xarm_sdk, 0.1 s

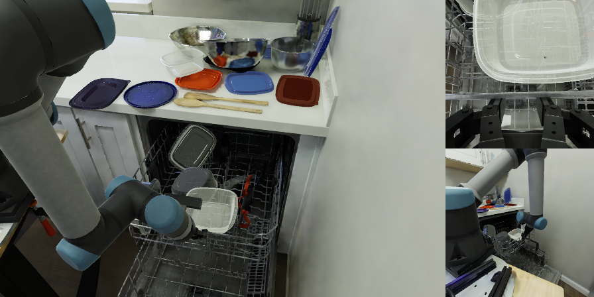R 490 -37 -240, 11 40 -91, 96 -27 0, 36. Camera 564 -537 521, 4 76 -65, 100 -6 -1
arm.set_servo_cartesian([489.9, -36.5, -239.6, 179.9, -24.6, 74.5])
arm.set_gripper_position(360)

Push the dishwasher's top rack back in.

arm.set_servo_cartesian([494.6, -11.7, -239.6, 180.0, -24.8, 74.5])
arm.set_gripper_position(361)
